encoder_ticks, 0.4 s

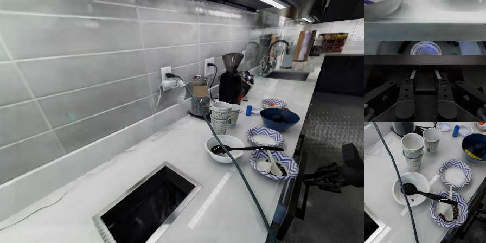R joints -221 -67 141 -164 -45 -91, 483 -7 -51, 46 54 -71, 77 -64 0, 28. Camera 94 433 426, 88 5 -48, 2 -100 -6
-461,1290,3655,179,1537,1017,28

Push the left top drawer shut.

-396,1324,3628,110,1536,1106,27
